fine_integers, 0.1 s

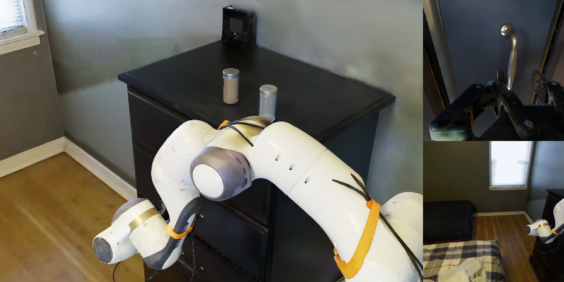R 686 -66 -332, 28 -89 -36, -1 37 -93, 40. Camera -290 695 678, 63 -58 -52, -68 -74 0
68569,-6604,-33155,-2408,24060,-16285,4016

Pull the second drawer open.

68669,-7126,-33355,-2356,24089,-16295,4069
